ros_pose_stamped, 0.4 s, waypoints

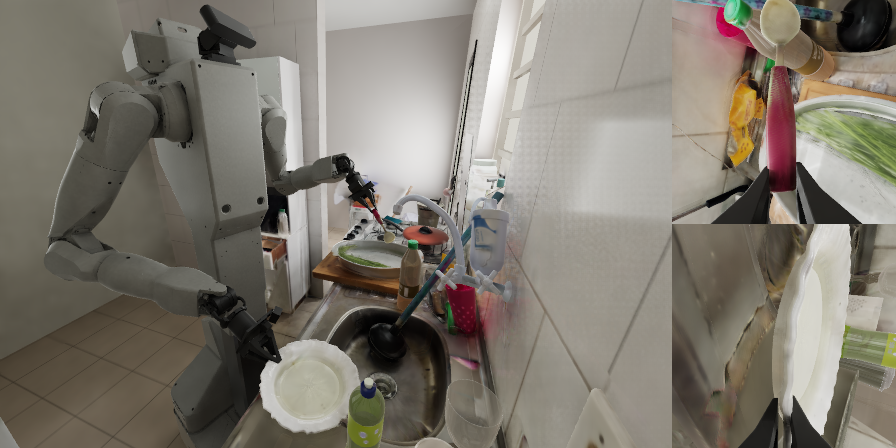R 443 -144 63, 86 15 -49, 48 10 87, 7. L 366 390 305, 70 -5 -71, -64 -48 -60, 16. Base. Head 24 58. Camera 883 -434 601, -61 72 -34, 76 65 0
right_pose: {position: {x: 0.4428, y: -0.1440, z: 0.0630}, orientation: {x: 0.549, y: 0.665, z: 0.386, w: 0.328}}
right_gripper: {position: 0.0067}
left_pose: {position: {x: 0.3662, y: 0.3900, z: 0.3047}, orientation: {x: -0.790, y: 0.481, z: -0.338, w: 0.173}}
left_gripper: {position: 0.0155}
base: {forward: 0.0000, left: 0.0000, turn_left: 0.000}
head: {pan: 0.418, tilt: 1.020}

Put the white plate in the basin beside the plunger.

right_pose: {position: {x: 0.4662, y: -0.1055, z: 0.0889}, orientation: {x: 0.513, y: 0.706, z: 0.392, w: 0.291}}
right_gripper: {position: 0.0000}
left_pose: {position: {x: 0.3662, y: 0.3899, z: 0.3047}, orientation: {x: -0.790, y: 0.481, z: -0.338, w: 0.173}}
left_gripper: {position: 0.0000}
head: {pan: 0.417, tilt: 1.021}
